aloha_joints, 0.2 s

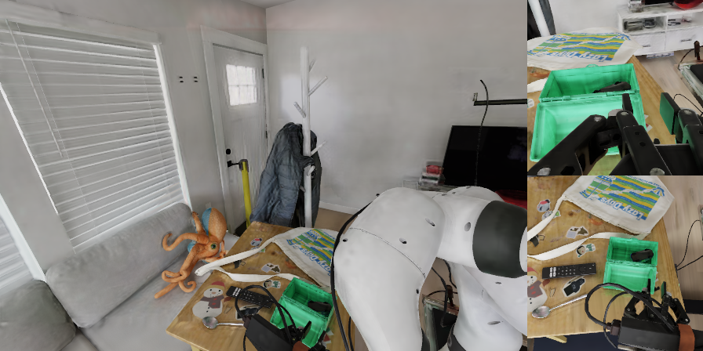R joints 36 34 25 -92 -41 52 -16, 360 257 97, -8 -96 -28, -99 10 -7, 32. Camera 262 590 615, 50 -79 -35, -86 -51 -6
[0.622, 0.598, 0.441, -1.601, -0.712, 0.907, -0.286, 0.36]

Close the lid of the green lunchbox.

[0.636, 0.638, 0.443, -1.595, -0.736, 0.879, -0.331, 0.36]
